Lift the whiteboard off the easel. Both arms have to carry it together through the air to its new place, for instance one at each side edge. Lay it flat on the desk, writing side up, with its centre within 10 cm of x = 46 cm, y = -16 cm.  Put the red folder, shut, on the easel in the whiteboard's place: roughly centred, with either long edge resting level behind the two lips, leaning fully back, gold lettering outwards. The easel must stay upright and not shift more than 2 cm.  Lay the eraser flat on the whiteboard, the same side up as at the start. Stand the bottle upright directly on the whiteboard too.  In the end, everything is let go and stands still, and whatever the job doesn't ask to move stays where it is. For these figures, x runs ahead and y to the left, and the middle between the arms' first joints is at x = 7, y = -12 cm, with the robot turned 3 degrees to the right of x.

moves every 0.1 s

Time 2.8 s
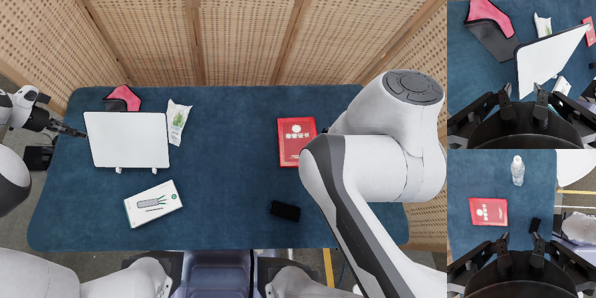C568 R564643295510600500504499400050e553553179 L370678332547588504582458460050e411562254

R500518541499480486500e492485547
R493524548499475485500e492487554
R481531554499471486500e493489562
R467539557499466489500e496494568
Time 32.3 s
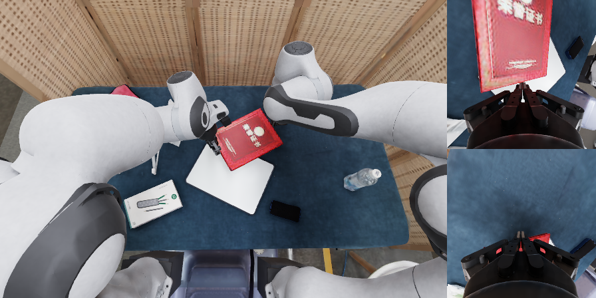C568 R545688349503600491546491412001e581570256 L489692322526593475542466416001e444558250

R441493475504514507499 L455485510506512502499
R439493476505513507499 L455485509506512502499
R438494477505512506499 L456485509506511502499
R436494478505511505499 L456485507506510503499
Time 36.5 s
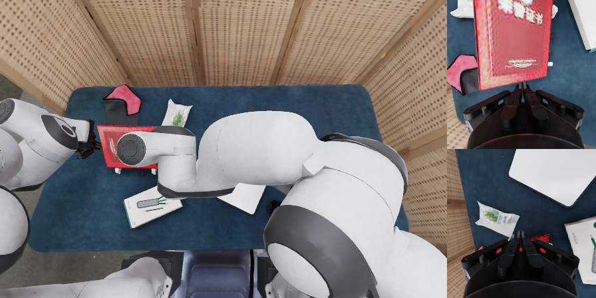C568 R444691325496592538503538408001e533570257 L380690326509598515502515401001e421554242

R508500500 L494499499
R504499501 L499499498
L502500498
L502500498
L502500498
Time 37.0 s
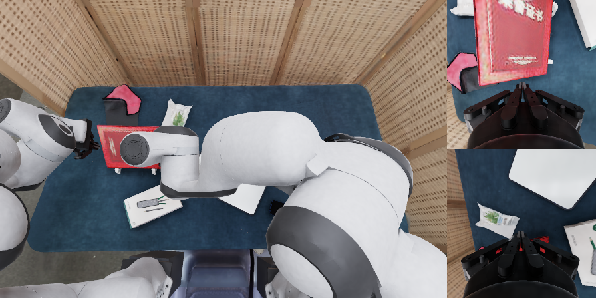C568 R445691325496592538503538408001e534569257 L379690326509598515502515401001e421554242

L501499499
hold
hold
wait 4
R503486504 L497486500
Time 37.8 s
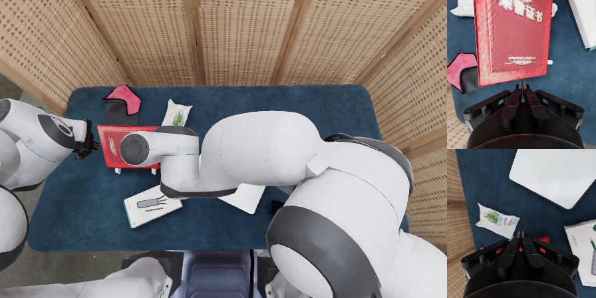C568 R446690325496592538503539408001e535568256 L379690325509598515502515401001e421553240

R506473508 L495471501
R528465512498507502499 L520465500499501499499
R548469511495513503499 L546471498498503497499
R565484509492516504540 L569489497497504497540
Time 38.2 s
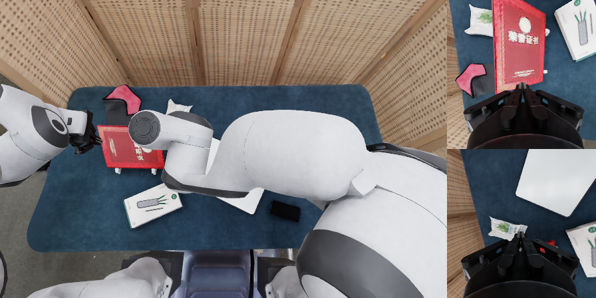C568 R460678331499594535489535407003e541562249 L391678325512598514500514401003e424550230

R565493507491518506540 L569497497497504498540
R565500503491519506540 L568502495497504498540
R565498505492519506540 L570500496498504497540
R566495504493519505540 L570500494498503497540
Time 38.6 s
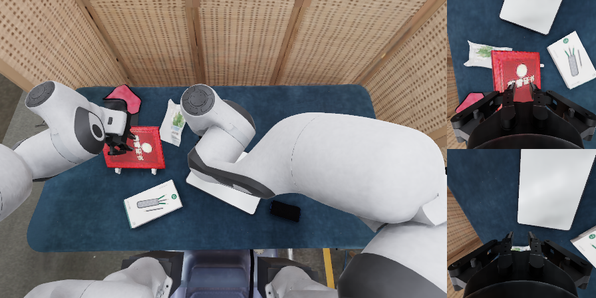C568 R488676334500597524460522411037e549556240 L420678323517598509494510401037e428549224

R565495501493517505540 L569501492498503497540
R565495496493515505540 L569503489498503497540
R565494493494513505534 L569504487498503497534
R564493489495511503525 L567506483499503497525
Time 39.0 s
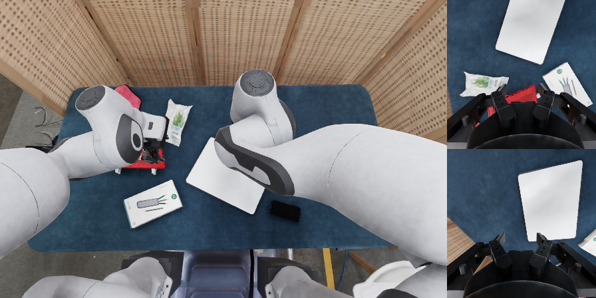C568 R516674333498599515440510421074e551552230 L449679318521598504489507401074e431548221

R564493486496510503515 L567506481499503497516
R564492483497508502506 L566507478499503497506
R564492482497506502500 L565507476498503497500
R563492479498505501500 L565509474498502498500
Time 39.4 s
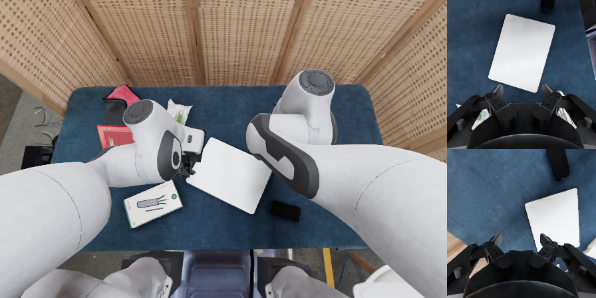C568 R543671327497599511431505428085e549549218 L477681308525597500484504401085e436548221

R561492477498504502500 L563511473499502498500
R562492474 L563511471499502498500
R561491473 L562511469499502497500
R561490473500501500500 L562512469499502498500
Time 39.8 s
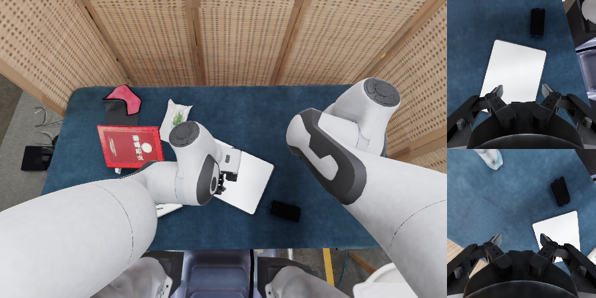C568 R569667316496599509428504430085e547549210 L503686295528596497481503402085e442549223

R560491471 L563512470499502498500
R560491472 L563512470498502498500
R561491472499501500500 L563511470498502497500
R562493473 L563512470499502497500
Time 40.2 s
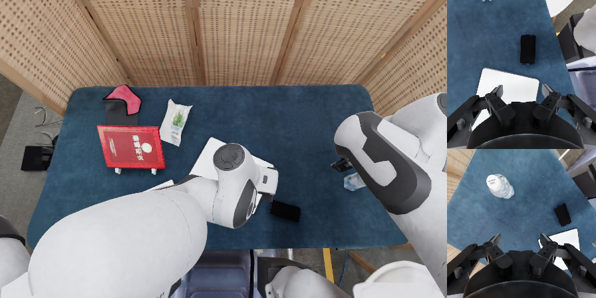C568 R595663305496599509427503432085e548548205 L529690281531595494477501403085e451552229

R562494474499502501500 L564513470499502497500
R555500481498503501500 L557512477499502498500
R549505487498503501500 L549511484499502499500
R535508495 L535509492
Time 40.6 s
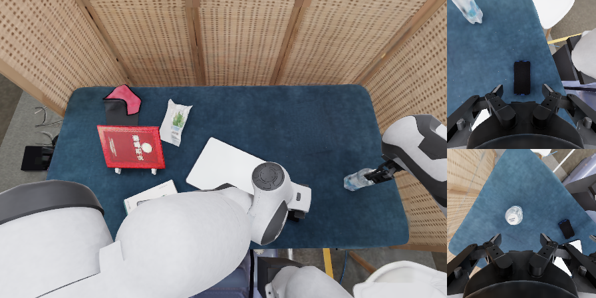C568 R616663297494600508424501435085e553548208 L551695271533594492474500403085e461557236

R527507497499502500500 L527508493499501499500
R516504498 L516505497
R509503499 L510503499
R504501499 L505501500
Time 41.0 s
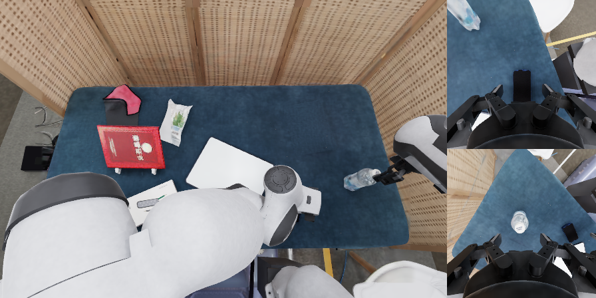C568 R622665297494600507423500436085e557548211 L557696270534594491473500404085e465559238

R502501499 L502501500
R502501500
hold
hold
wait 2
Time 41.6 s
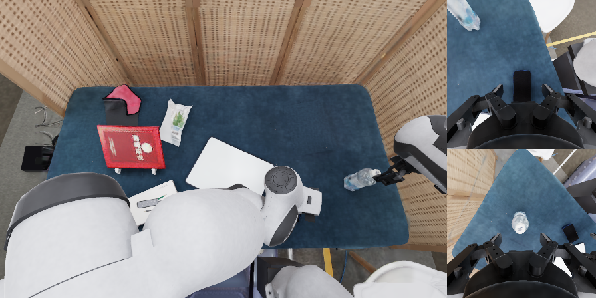C568 R623665296495600507424500436085e557548212 L557697270534594491473500404085e466560238

hold
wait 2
R501512500 L499508500
R502524501 L499517500
R502539500 L499527500
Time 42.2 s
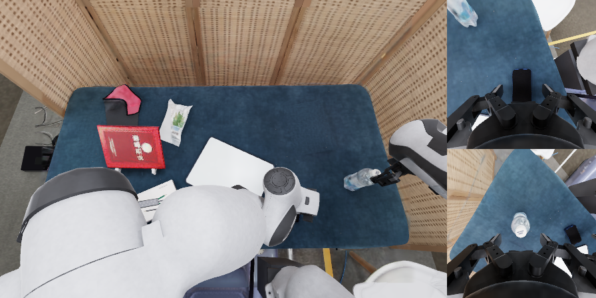C568 R623671297494600507423500436085e560548214 L556701270533594491473500404085e467562241

R501542501 L500529500
R500534500 L500523500
R500526501 L500517500
R500515500 L501510500
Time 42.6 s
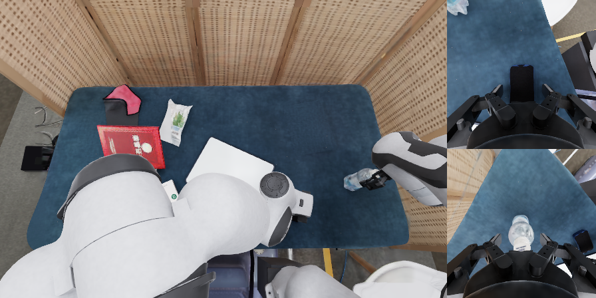C568 R623685297495600507423500436085e567550221 L556710270533594491473500404085e472567247

R500510500 L501507500
R499504500 L500503500
hold
hold
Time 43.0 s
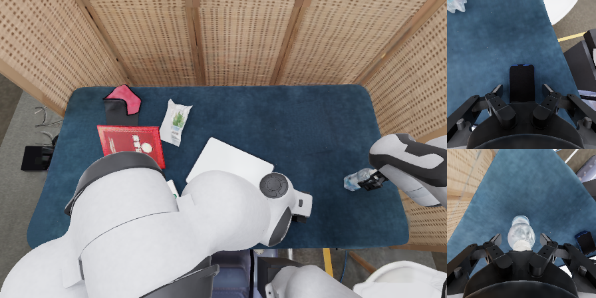C568 R623686297495600507423500436085e569550223 L556712270533594491473500404085e473568248

hold
hold
R499499500500500501460 L500499500500500500460
R500499500500500501460 L500499500500500500460
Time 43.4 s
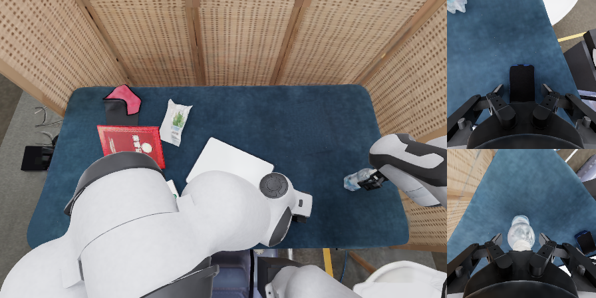C568 R623686297494600507423500436076e569550223 L556712270534594491473500404077e473568248

R500499500500500500460 L500500500500500500460
R500499500500500500460 L500500499500500500460
R499500500499500500460 L500500499500500500460
R500501499499500500460 L500500500500500500460
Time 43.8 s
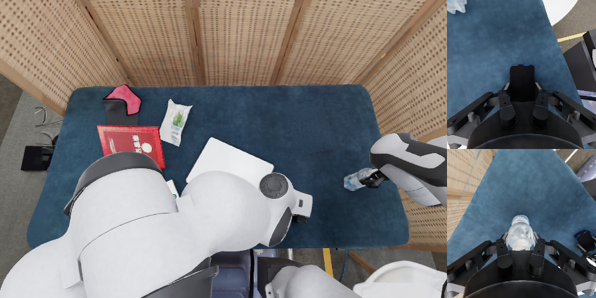C568 R623686297494600507423500436050e568550222 L556712270534594491473500404050e472568248

R500502499499500500460 L499500500500500500460
R500502499500500500460 L500500500500500500460
R500501499500500500460 L500500500500500500460
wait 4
R500492499 L500492500
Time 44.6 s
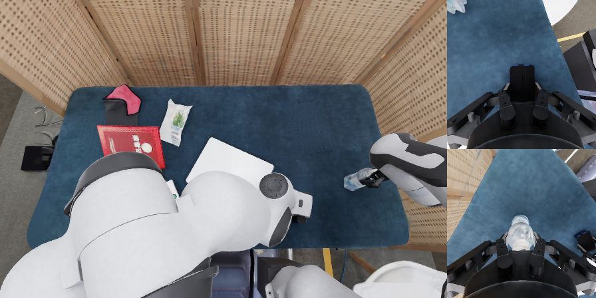C568 R623686297494600507423500436050e567550222 L556711270534594491473500404050e472567247

R500482499 L500484500
R485471501 L491473505
R471464504 L482469510500499501490
R447477506 L465480521500497501490
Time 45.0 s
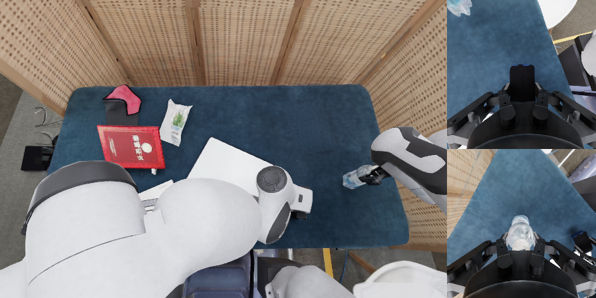C568 R615676297494600506424500435050e560549215 L552701273534594492475500403050e465561243

R437491507 L455493527
R433500506 L450503530500498500490
R435498507 L453501529499497500490
R436495507 L456496527500497499490
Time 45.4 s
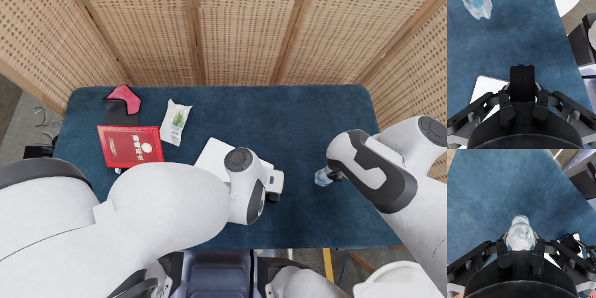C568 R588676299494600506424499435050e549548207 L532701286534594493479500402050e456558243

R435496507 L455498527500498500490
R435497508 L453500528500498500490
R435496508 L455500528499497500490
R435496508 L454498529
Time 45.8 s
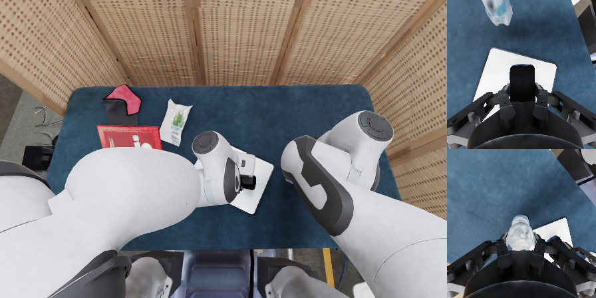C568 R560675302494600506424500435050e543549202 L512701298534594494483500401050e449556243

R435497507 L454499528500498500490
R435497508 L454500529500497500490
R435497509 L454503529
R450507508 L467512521500499500490
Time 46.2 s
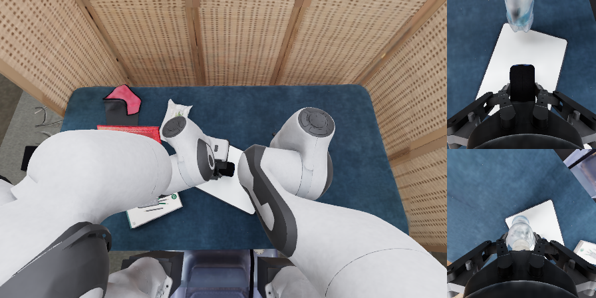C568 R534676304495600506424500435050e540550202 L493701310534594496487501401050e444556245

R467518506 L481521514
R490522505 L497524504
R498518505 L501518502
R502509503 L502508502
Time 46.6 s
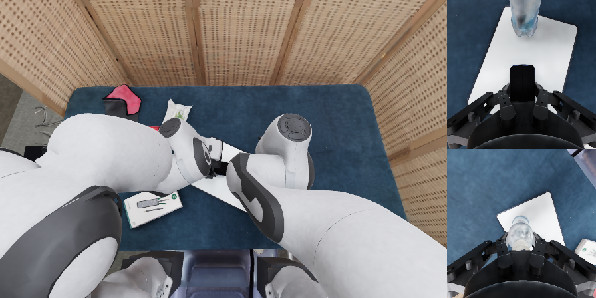C568 R528684305494600506423499436050e543549210 L490709311534594496487500401050e444559253

R500505502 L501506501
R499501502501500499536 L501504502500499500535
R500500502501500499536 L501502502500499499535
R500500502501500500536 L501501502500500500535
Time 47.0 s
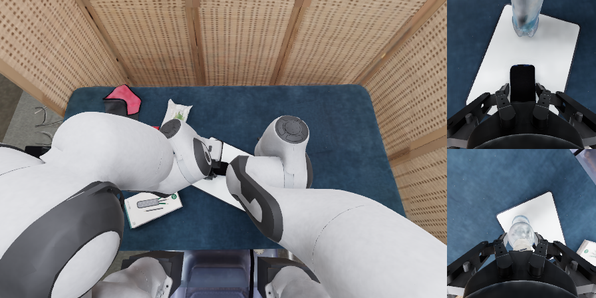C568 R528685305495600506423500436063e543549212 L490710312534594496488500401063e444560254

R501500502501500500527 L501501501500500500527
R500500501500500500518 L501501501500500500518
R500500501500500500509 L501501501500500500509
hold
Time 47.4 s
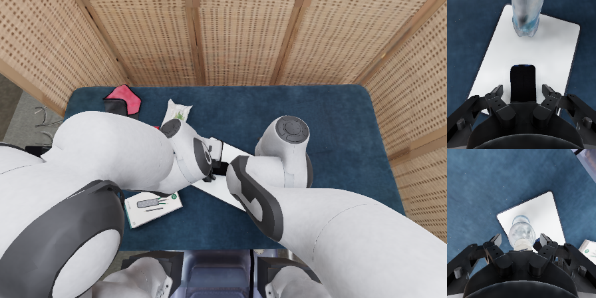C568 R528685305495600507423500436085e543549211 L490710312534594496488500401085e444560254

hold
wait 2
R500490500 L500493500
R500480500 L500486500
R500462499 L500473499
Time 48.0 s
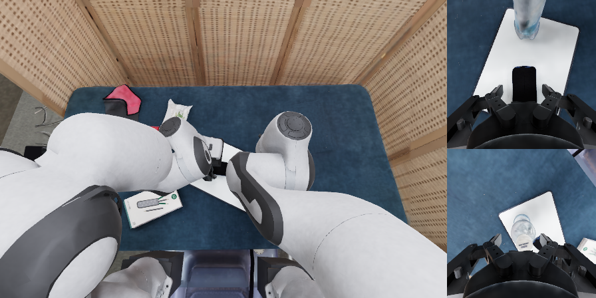C568 R529680306495600507423501436085e541549207 L491707312534594496488501401085e444558251

R499453498 L499467497
R499459498 L498471497
R499470498 L498479498
R499486498 L498490498
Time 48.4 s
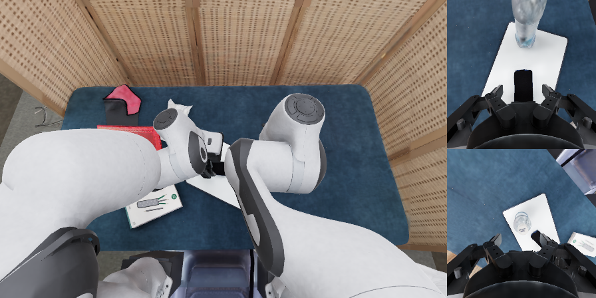C568 R529665306495600507423501436085e538551195 L491697312534594496488501401085e442554242

R500490499 L499494499
R499495498 L499497498
R499498498 L499499499
R499499498
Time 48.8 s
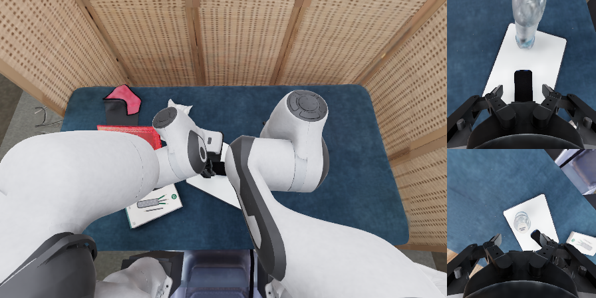C568 R529663306495600507423501436085e538551193 L491696312534594496488501401085e442553241

hold
hold
hold
hold
hold
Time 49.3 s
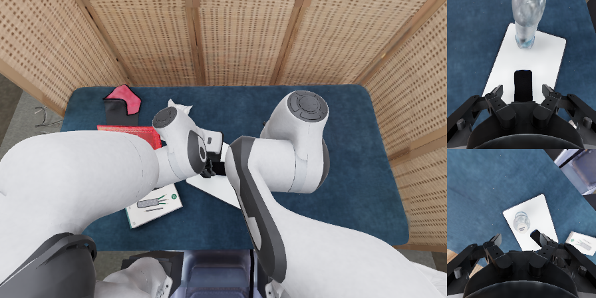C568 R528663305495600507423500436085e538551193 L490695312534594496488500401085e442553241

hold
hold
hold
hold
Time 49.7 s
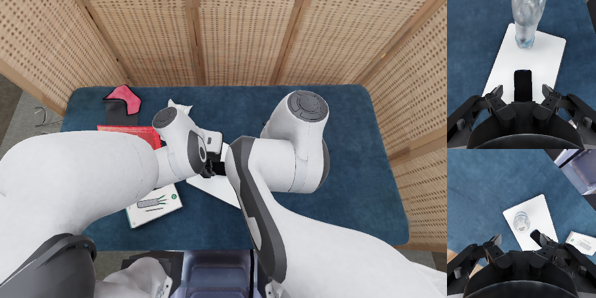C568 R528663305495600507423500436085e538551193 L490695312534594496488500401085e442553240

hold
hold
hold
hold
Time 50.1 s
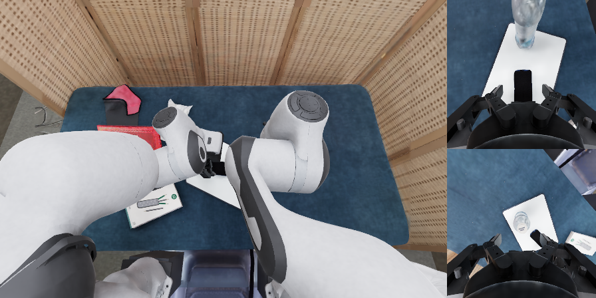C568 R528663305495600507423500436085e538551193 L490695312534594496488500401085e442553240

hold
hold
hold
hold
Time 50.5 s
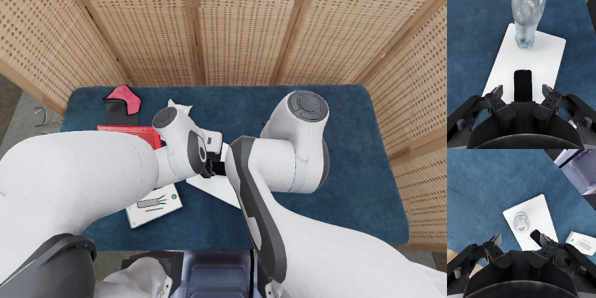C568 R528663305495600507423500436085e538551193 L490695312534594496488500401085e442553240

done
